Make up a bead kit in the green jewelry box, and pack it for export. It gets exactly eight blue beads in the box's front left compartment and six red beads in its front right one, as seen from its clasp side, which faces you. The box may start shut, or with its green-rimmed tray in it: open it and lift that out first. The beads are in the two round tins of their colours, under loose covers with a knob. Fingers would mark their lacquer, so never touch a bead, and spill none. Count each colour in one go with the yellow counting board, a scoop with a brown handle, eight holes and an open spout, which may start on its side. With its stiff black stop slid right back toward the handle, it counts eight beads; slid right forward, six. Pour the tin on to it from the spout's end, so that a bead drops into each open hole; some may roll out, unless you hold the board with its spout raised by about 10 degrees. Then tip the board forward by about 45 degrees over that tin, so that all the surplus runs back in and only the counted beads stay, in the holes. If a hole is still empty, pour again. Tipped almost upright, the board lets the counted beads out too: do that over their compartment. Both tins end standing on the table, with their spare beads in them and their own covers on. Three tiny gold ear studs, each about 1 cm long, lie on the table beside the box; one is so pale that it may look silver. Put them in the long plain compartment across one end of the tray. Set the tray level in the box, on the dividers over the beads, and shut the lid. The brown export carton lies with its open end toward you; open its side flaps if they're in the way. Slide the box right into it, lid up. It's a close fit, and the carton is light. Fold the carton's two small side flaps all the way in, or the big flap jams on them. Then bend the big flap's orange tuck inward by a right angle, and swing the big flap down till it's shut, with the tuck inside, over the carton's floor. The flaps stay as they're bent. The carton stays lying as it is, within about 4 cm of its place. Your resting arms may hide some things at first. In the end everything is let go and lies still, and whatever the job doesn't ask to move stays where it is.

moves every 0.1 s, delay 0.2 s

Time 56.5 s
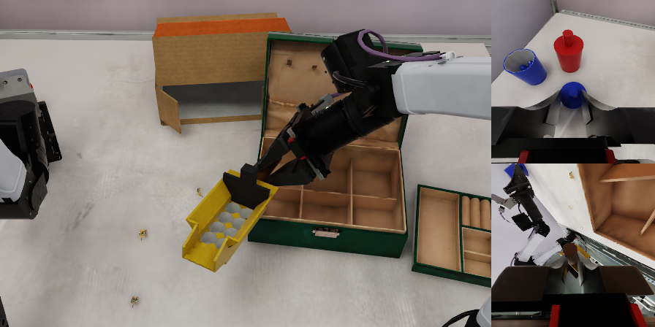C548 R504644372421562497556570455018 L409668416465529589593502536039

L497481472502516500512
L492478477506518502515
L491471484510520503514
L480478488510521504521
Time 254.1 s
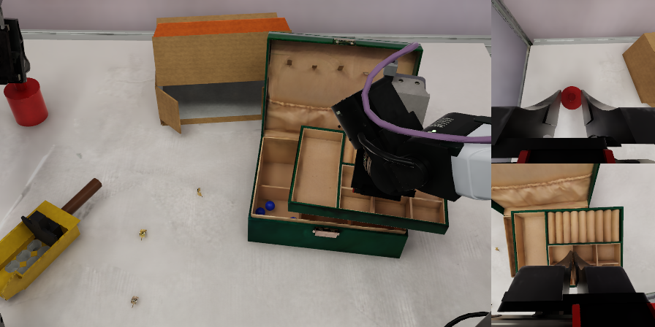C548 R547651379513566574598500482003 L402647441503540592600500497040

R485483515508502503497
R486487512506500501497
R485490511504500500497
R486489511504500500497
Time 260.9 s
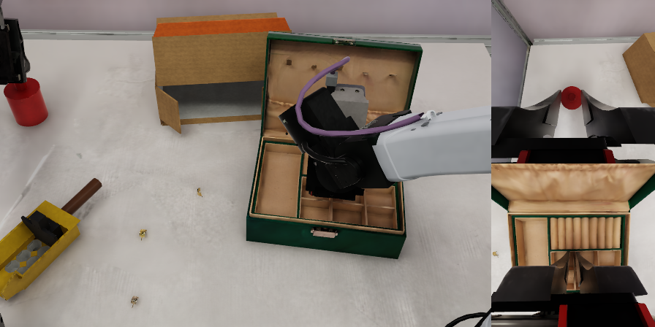C548 R534663388510569572599497489013 L402647441503540592600500497040

R510468487504505498500
R505465488504503499507
R503464490504502499507
R497467497505500501506
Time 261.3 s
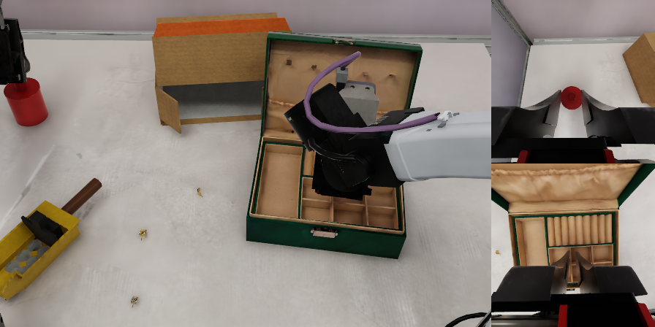C548 R537659385512569572599497486013 L402647441503540592600500497040

R492471503506498502500
R493478505506499502500
R494483505505499501500
R494484504505499501500
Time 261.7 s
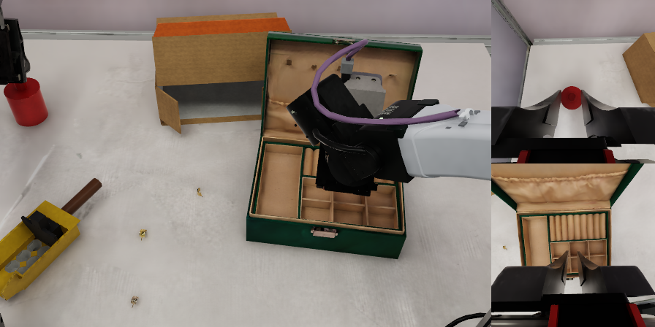C548 R537654383511568572599498486019 L402647441503540592600500497040

R494484505505499501500
R495484505505499501500
R495484505505499501500
R495485504505499501500
R498488503504500500500
R500494502
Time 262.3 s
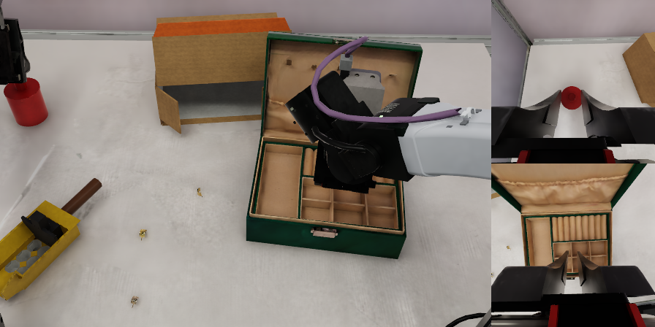C548 R535651384510567574599501487019 L402647441503540592600500497040

R502498502
R502501501
R501502500
R501502500
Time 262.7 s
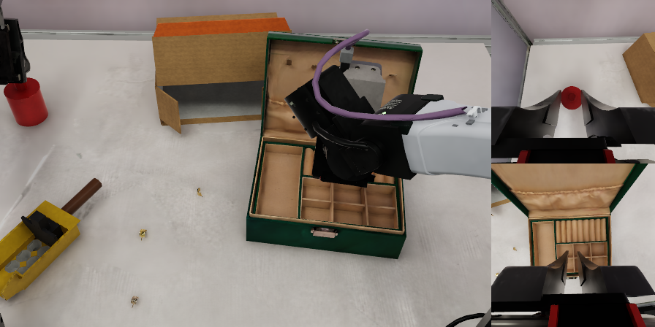C548 R535649384510565576599501486019 L402647441503540592600500497040

R500502500
R500502500
R500502500
R500502500
R500502500
R500502500
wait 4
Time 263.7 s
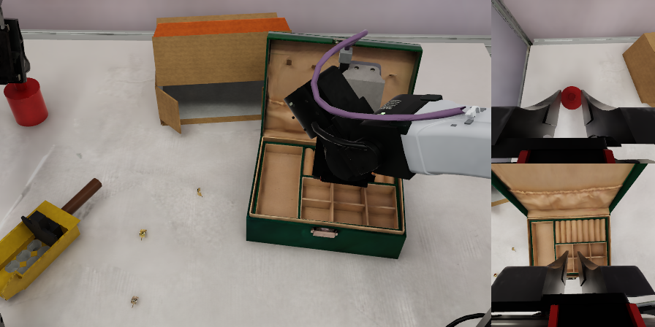C548 R535649384510565575599500486019 L402647441503540592600500497040

hold
R486504497493497501505
R472507494485495501505
R459507498483494502508
R451507498482493503505
R457508496484494503500
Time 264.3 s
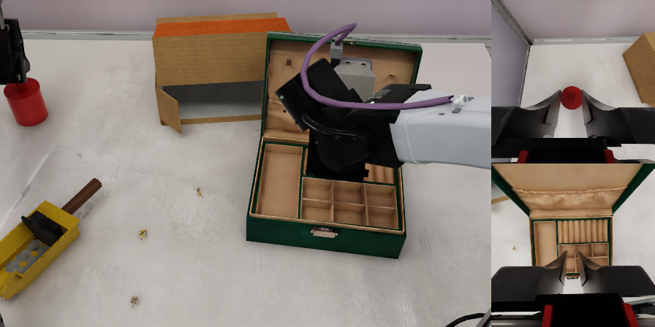C548 R529649386509570571599498489025 L402647441503540592600500497040

R458508496484495503506
R457509496484495503506
R459509496485496503500
R458512494485496503505
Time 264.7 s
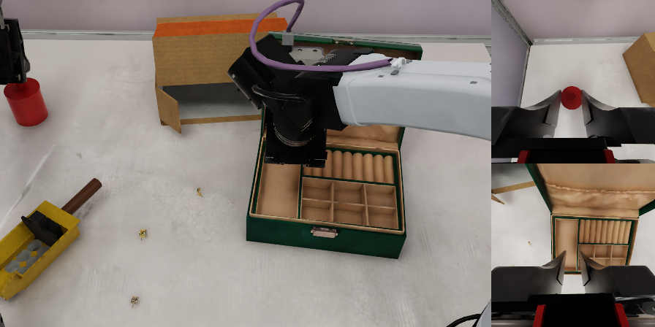C548 R516650389505578563600497495033 L402647441503540592600500497040

R459515492484496502500
R463514491486496502500
R461517490485496502500
R461519487484496502500
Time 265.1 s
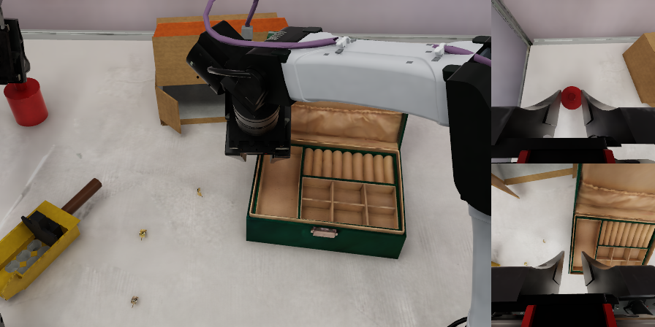C548 R504651392502583556600498499037 L402647441503540592600500497040

R465517487486497502500
R463520488487497503500
R467522486487498502500
R467519489489498503500
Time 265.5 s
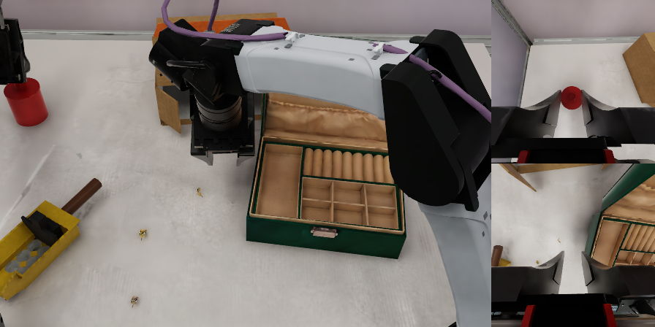C548 R491657392499588547600499504037 L402647441503540592600500497040

R474520494493499504500
R483520496496499504500
R488517499499499504500
R487515503501500505500
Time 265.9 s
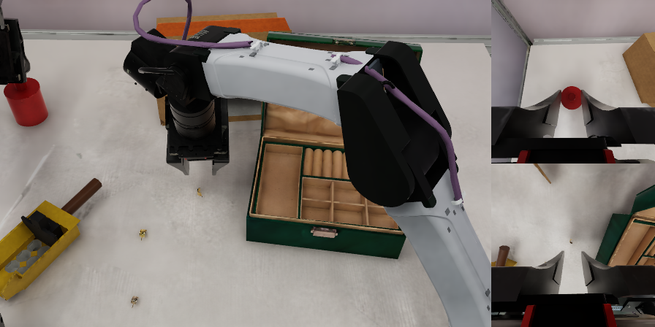C548 R483662392498591542600499507037 L402647441503540592600500497040

R488516503501499505500
R491517500500499504500
R497518497498500501500
R502517494497500499500
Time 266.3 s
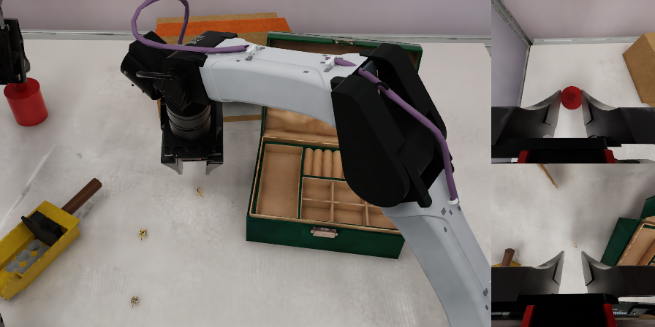C548 R481663395494589545600503507037 L402647441503540592600500497040

R506517493497500497500
R508516492497500497500
R508515492497500497500
R507513492497500497500
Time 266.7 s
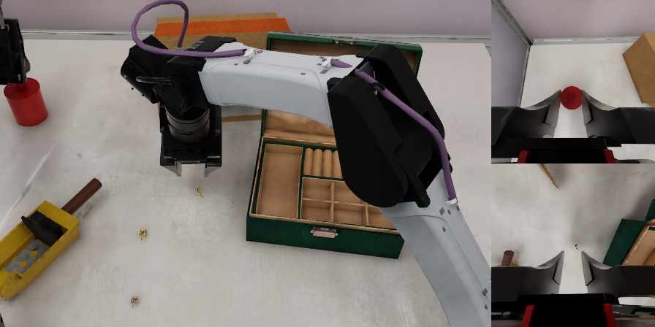C548 R480664395494589545600503507037 L402647441503540592600500497040

R505510494
R504509495
R505509495
R505509495
R505509495
R503507496
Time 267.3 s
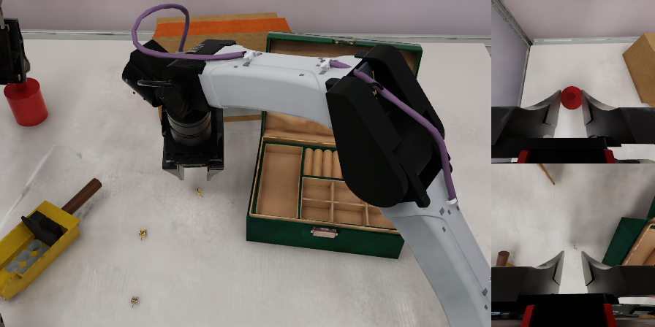C548 R481666394495590544600502507037 L402647441503540592600500497040

R500503498
hold
hold
hold
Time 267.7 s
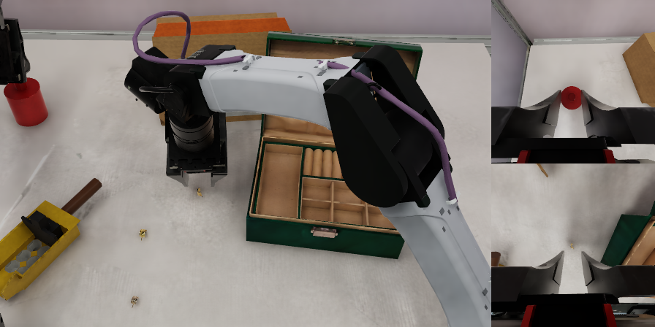C548 R483668393497591542600500507037 L402647441503540592600500497040

R498499500
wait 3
R496501502501500502500
R492503504503500504500
R493507503502500504500
R495510501502500503500
R497507499501500502500
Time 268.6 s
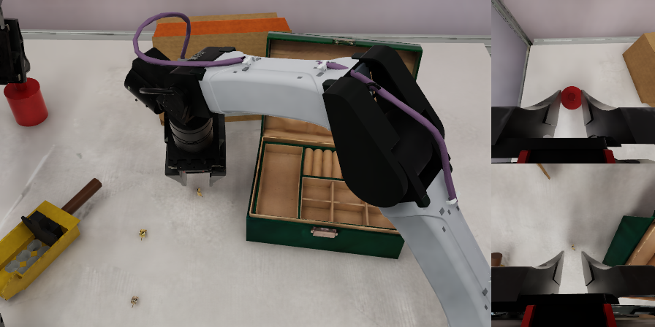C548 R482669394496590543600501507037 L402647441503540592600500497040

R498505499500500501500
R500501497499500500500
R502499496499500499500
R499500499500500500500
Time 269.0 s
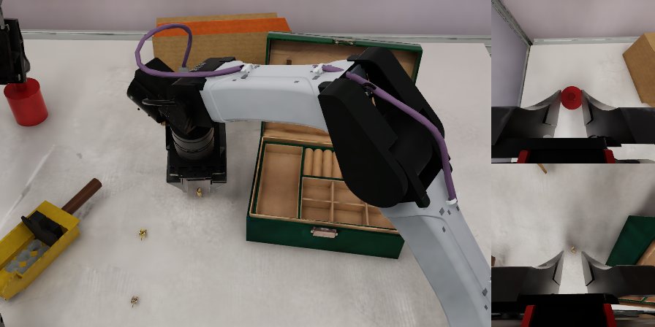C548 R482672393495590543600502507037 L402647441503540592600500497040

R497502501500500501500
R496505501
R496508501
R497508501
R498510500
R500510499
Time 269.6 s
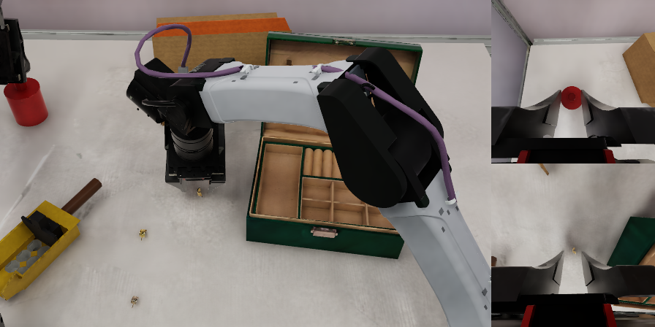C548 R481673394495590544600502507037 L402647441503540592600500497040

R502508497
R505507495498500498500
R504504495
R504504495
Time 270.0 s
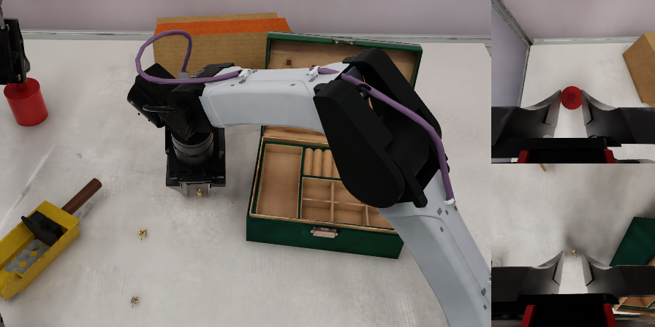C548 R482674394495590544600502507037 L402647441503540592600500497040

R504504495
R504504495
R504504495
R504504495
R504504496
R504503496
R504503496
R504503496
R504503496
R504503496
R503503497
R503503497
R503503497
R503503497
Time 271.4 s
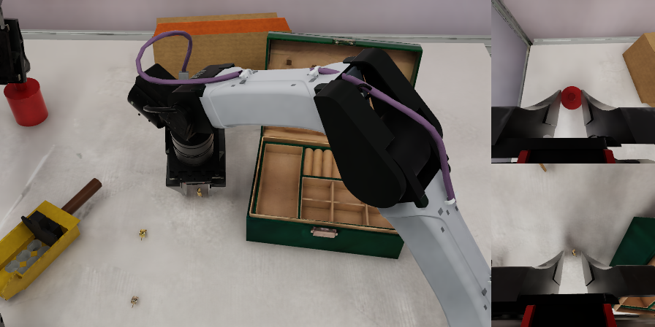C548 R482674394495589544600503507037 L402647441503540592600500497040

R503503497
R503503497
R503503497
R503503497
R503503497
R503503497
R503503497498500498463
R503503497498500498463
R500502497498500500475
R497499499499500501493
R497499499499500501493
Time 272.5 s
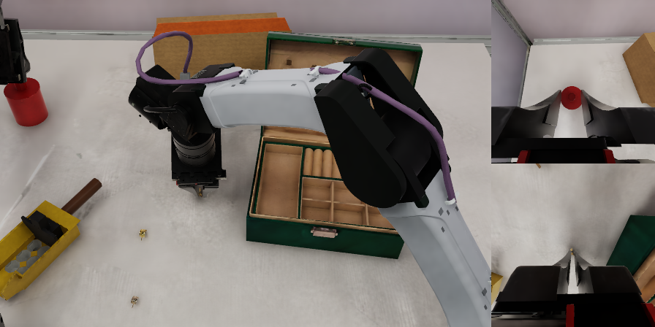C548 R483674393497590544600500507008 L402647441503540592600500497040

R497499499499500501493
R497499499
R497499499
R497499499
R497499500
R498499500
R498499500
R497499500
R498499500
R498499500
R497499501
R497499502
R497499503
